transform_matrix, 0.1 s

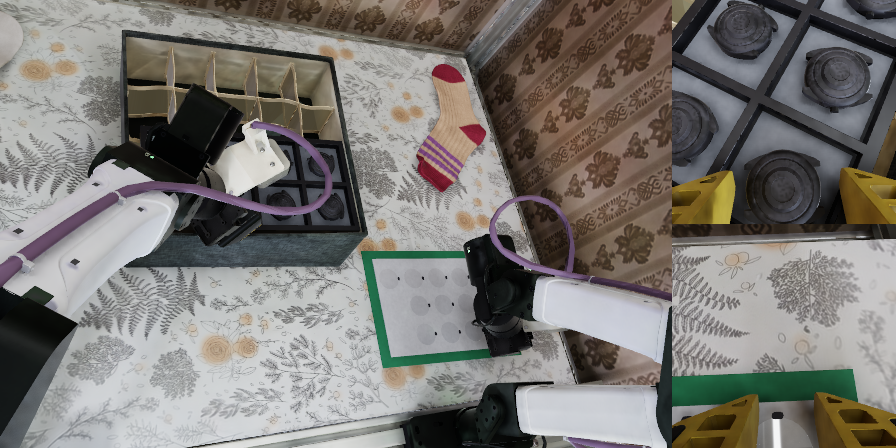R 143 -435 17, -4 -70 -71, -100 4 2, 26. L 323 30 112, 32 -57 -76, -88 -47 -1, 49. Camera 2 197 723, 39 -41 -82, -18 -91 38
right matrix: -0.014 -0.999 -0.045 0.143 -0.710 0.042 -0.703 -0.435 0.704 0.022 -0.710 0.017; gripper: 0.026
left matrix: 0.355 -0.880 0.315 0.323 -0.673 -0.475 -0.567 0.030 0.649 -0.011 -0.761 0.112; gripper: 0.049

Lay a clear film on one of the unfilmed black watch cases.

right matrix: -0.003 -0.999 -0.033 0.148 -0.716 0.025 -0.698 -0.434 0.698 0.022 -0.716 0.015; gripper: 0.025
left matrix: 0.378 -0.872 0.312 0.323 -0.667 -0.490 -0.561 0.032 0.642 0.004 -0.767 0.105
